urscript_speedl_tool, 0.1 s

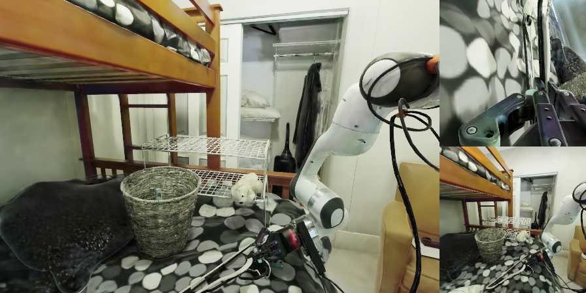R 100 469 576, -91 30 -27, -39 -84 37, 9. Camera 547, 0 20 98, 100 -1 0

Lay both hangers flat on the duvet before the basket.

speedl(in_tool([0.000, 0.000, 0.000, 0.00, 0.00, 0.00]), a=5)
rq_move(254)
